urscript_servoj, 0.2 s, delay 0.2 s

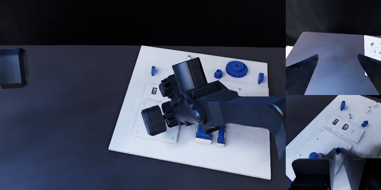R joints 19 101 53 -4 0 0, 407 -111 48, 60 20 -78, 32 -95 0, 9. L joints 0 69 74 -44 -1 0, 350 253 290, 77 1 -63, 1 -100 -1, 86. Camera -103 4 723, 64 -5 -76, -8 -100 0
servoj([0.3317, 1.7569, 0.9309, -0.0620, 0.0066, 0.0050]) # right
rq_move(228) # right
servoj([0.0014, 1.2047, 1.2892, -0.7706, -0.0159, 0.0024]) # left
rq_move(1) # left

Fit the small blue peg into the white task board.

servoj([0.3290, 1.7702, 0.9181, -0.0392, 0.0007, -0.0011]) # right
rq_move(250) # right
